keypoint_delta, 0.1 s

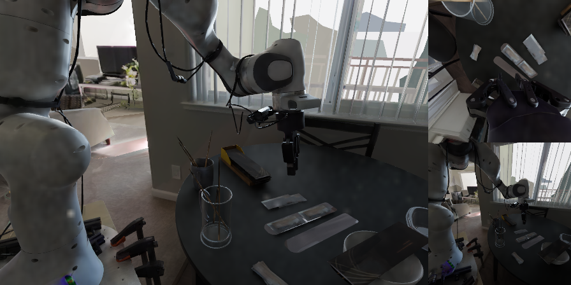R 227 346 620, 11 97 -22, 44 15 88, 43. Camera 562, 0 39 92, 100 -1 0

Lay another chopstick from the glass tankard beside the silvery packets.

R448469484502502507519493486
